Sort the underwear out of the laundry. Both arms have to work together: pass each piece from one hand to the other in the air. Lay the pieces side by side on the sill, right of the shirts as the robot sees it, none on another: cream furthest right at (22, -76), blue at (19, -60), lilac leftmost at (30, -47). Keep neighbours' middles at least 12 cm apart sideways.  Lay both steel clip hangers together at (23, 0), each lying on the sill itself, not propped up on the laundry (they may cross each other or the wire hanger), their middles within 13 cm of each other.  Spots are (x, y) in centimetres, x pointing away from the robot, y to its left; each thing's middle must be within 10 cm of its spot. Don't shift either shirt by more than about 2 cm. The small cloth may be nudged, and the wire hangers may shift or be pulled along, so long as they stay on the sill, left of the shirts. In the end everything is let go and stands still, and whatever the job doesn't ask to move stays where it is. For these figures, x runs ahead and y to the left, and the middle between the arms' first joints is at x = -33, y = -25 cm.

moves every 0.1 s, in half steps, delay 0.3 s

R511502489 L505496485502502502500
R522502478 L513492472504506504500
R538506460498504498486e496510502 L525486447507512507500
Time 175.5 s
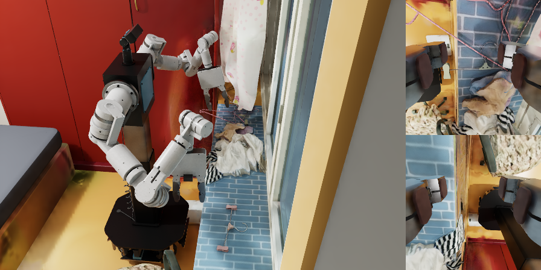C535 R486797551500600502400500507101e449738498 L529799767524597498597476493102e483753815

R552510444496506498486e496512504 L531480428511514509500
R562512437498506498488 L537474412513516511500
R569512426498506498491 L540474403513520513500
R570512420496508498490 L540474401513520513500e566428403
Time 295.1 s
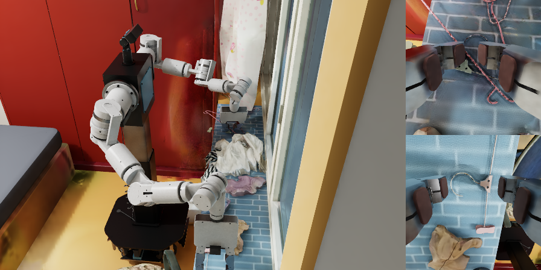C535 R512809462499600493400499510100e444733491 L548817730502582557600501495031e501735735

L504498496500502498500e493506495
L502500496e493508495
L497504492
L500502496
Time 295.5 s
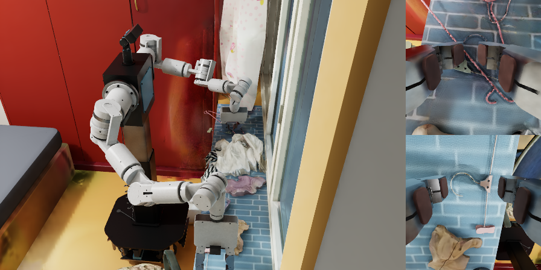C535 R512809462499600493400499510100e444733491 L550816729504582557600499495031e501735733

L502500496
L502500496
L502500496500502500500
hold
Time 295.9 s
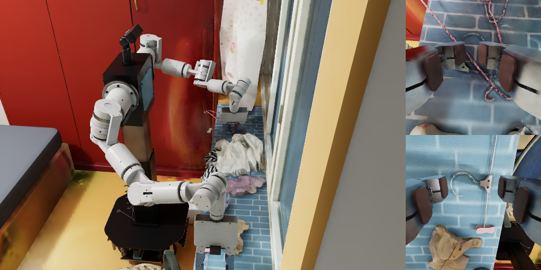C535 R512809462499600493400499510100e444733491 L549816728503582558600500494031e500735733

hold
hold
hold
hold
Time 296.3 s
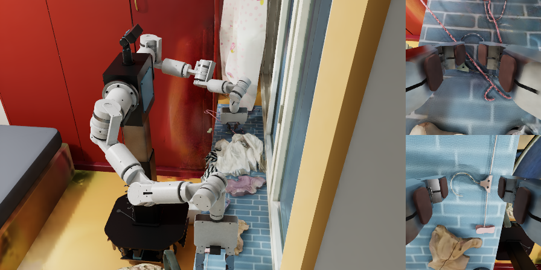C535 R512809462499600493400499510100e444733491 L550816728504582557600500494031e500735732

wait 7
R502508500506502499500 L500482502
R506518497510504499500 L500464504
R506518497510502497500 L499452510
R504518500508502497500 L496446517
R500520498 L482452540490504497518
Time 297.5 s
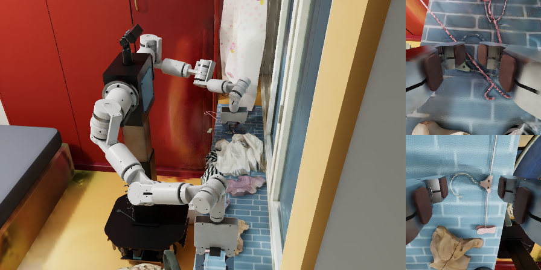C535 R513811461499600497401499513100e444732491 L549813728504582557600500494031e501734734

R500518500 L470458559481506494518
R500510500 L466464580479506492521
L461466589477506492518
L459466593477506490521
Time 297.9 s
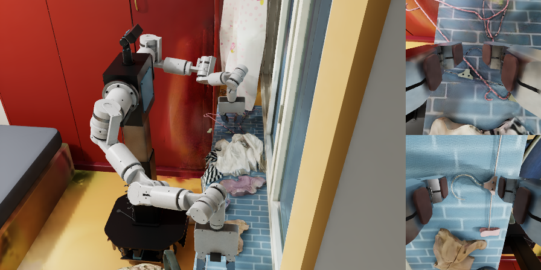C535 R514815461500600500401500514100e444732491 L545802735507586551600497491049e504736748

L459466591477506490517
L460468583479506492518e481508623
L464472574481506494513e478498615
L476478559487504495510
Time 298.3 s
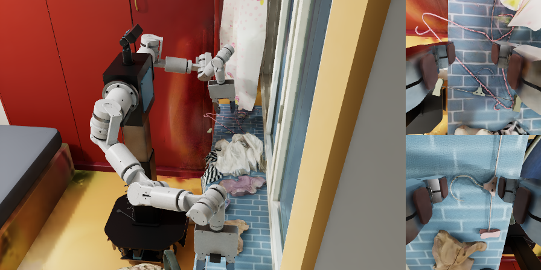C535 R513815461500600500401500514100e444733491 L536794754515593535599489487083e504742776

L484486540491502495506
L492494517
L499498506e499494512
Le501492508
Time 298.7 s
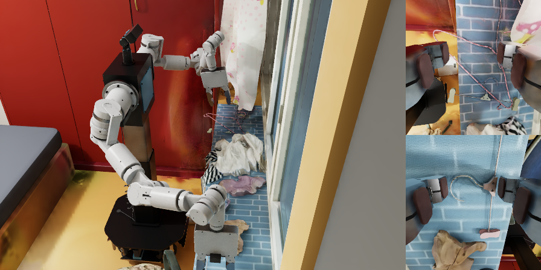C535 R513815461500600500401500514100e444733491 L530789766520595524597483485101e500743794

hold
hold
hold
R500502502
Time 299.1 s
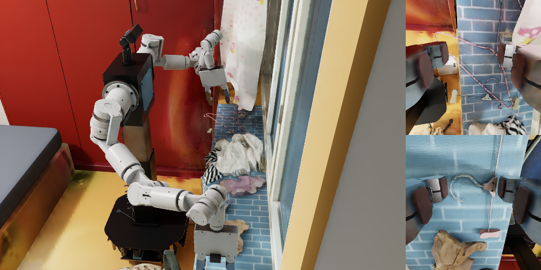C535 R513815461500600500401500514100e444733491 L530789766520595523597483485101e500743797

R500504502
R500504502
R500504502
R500504502
R500504502
R500504500
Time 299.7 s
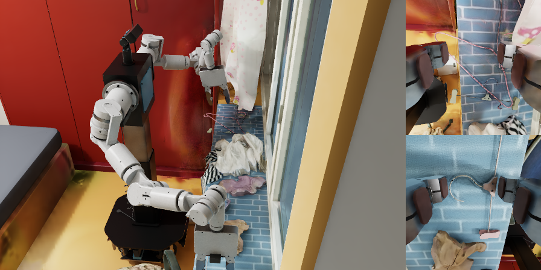C535 R513816461500600500401500513100e444733491 L530789766520595523597483485101e500743797

R500504500
R500504502
R500504502
R500504500
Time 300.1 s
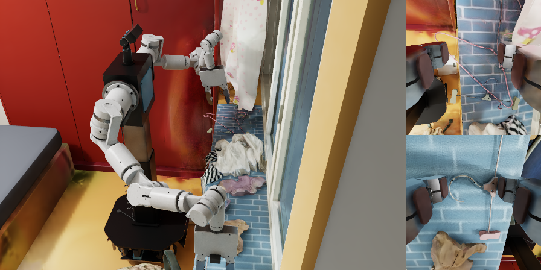C535 R513817461500600500401500513100e444733491 L530789766520595523597483485101e500743797

hold
R500504500
R500506502
hold
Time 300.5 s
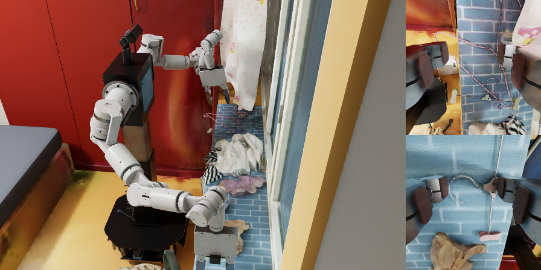C535 R513817461500600500401501513100e443734491 L530789766520595523597483485101e500743797

R500500500
hold
R500500500
R500498500
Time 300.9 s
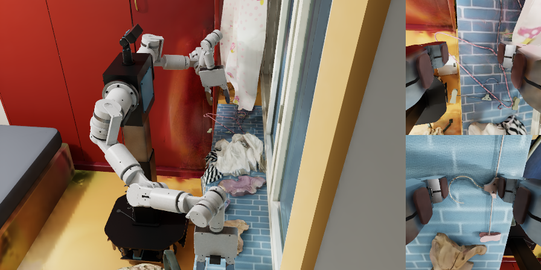C535 R513818461501600500401501513100e443734491 L530789767520595523597483485101e500743797

hold
R500498500
R500496500
R500496500500500502474
R500498500500500502474
R500498500500500500492
R500500500500500500506
R500500500500500500505
R500500500500500500505
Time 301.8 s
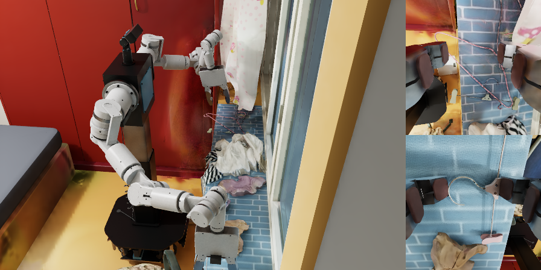C535 R514817461500600500401500514077e444733491 L530789767520595523597483485101e500743797

R500500500500500500505
R500500500500500500505
R500500500500500500505
R500500500500500500505
R500500500500500500505
R500500500500500500505
R498482504500500500505
R497466508500500500505
R502460516500498498505
R503458524500496496505
R509450547497488488505
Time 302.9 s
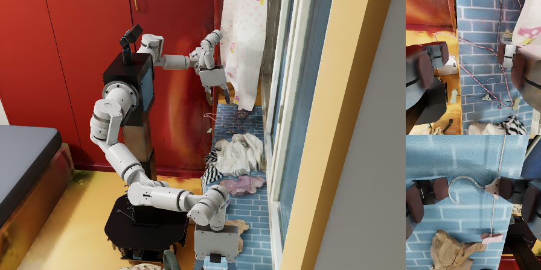C535 R513814463500600500401500513077e444733491 L530789767520595523597483485101e500743797

R515442571496482484505
R517442585496480482505
R520438592496478480505
R516446599498476484506
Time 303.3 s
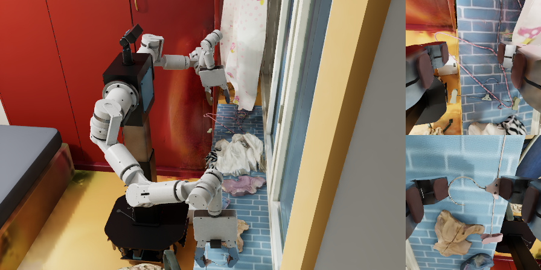C535 R516803473507600499400507504077e442735491 L530789767520595523597483485101e500743797

R519452605503474488506
R519458609505474489506
R519462609505476491506
R518464611507476491506
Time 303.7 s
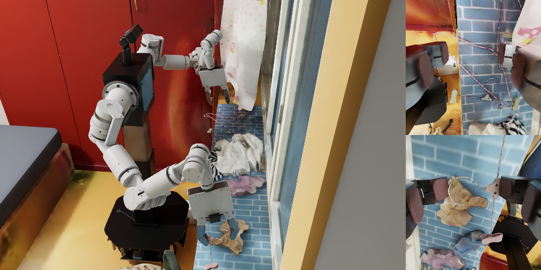C535 R519791494519598501403519486077e441739492 L530789767520595523597483485101e500743797

R518466613507476491506
R518466613505476491506
R520464613505474491506
R520464613507474491506
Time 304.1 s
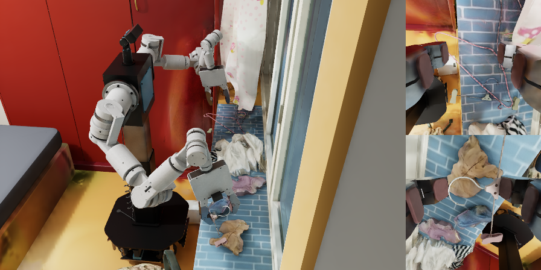C535 R523782521525596511410527467077e449740498 L530789767520595523597483485101e500743797

R518464613507476491506
R518464613505476491506
R518466613505476491506
R518466613507476493506
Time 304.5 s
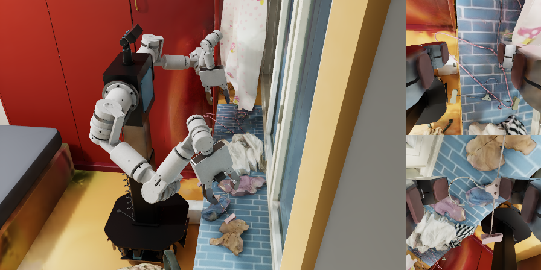C535 R527775543528594520418534454076e457740505 L530789767520595523597483485101e500743797

R518468615507474493506
R518472615505474491506
R516474615505474491506
R516478617507476491506
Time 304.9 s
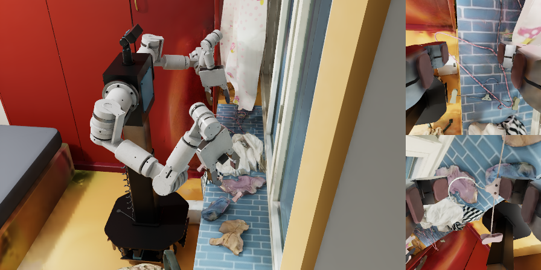C535 R530768567529591529430541442076e466739515 L530789767520595523597483485101e500743797

R516482617507478491506
R514486617505480491506
R515488619505482491506e530504571
R515492619505484493506e526508576
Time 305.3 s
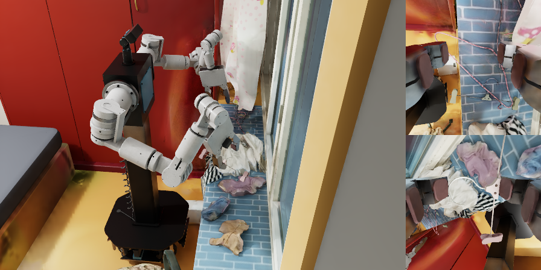C535 R534763592529588539444548433076e474738526 L530789767520595523597483485101e500743797

R513494621505484493506
R513498619503484492506
R515502619503484492506
R512504617505484493506
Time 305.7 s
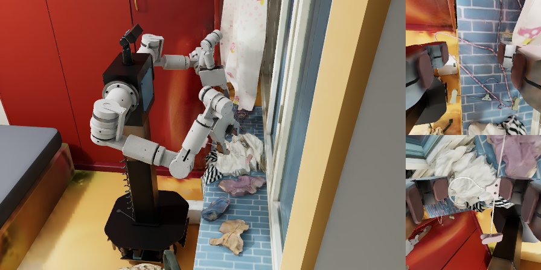C535 R538760617529584546456554429076e479739540 L530789767520595523597483485101e500743797

R512504617505484493506
R513504619505484491506
R513504619505484491506e505504566
R513504619505484493506
